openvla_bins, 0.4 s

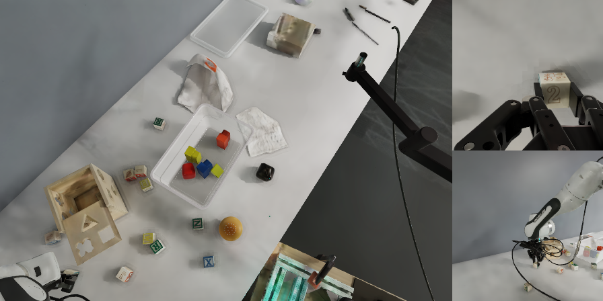R -450 358 737, 3 35 94, -97 -23 11, 32. Camera 845, 0 -38 -93

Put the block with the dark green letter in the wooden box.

128 122 114 128 128 128 1
